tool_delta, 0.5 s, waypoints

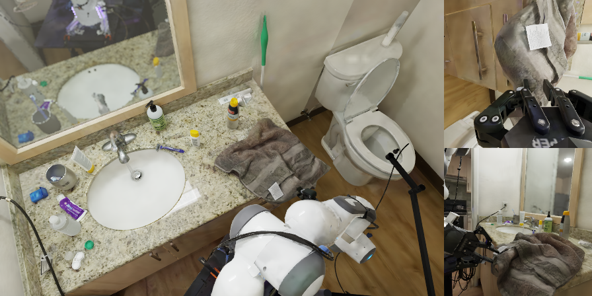R 325 1114 363, -40 51 77, -23 -86 45, 31. Camera 1151, 0 89 45, 100 0 0

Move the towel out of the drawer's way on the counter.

R515477480500501515534
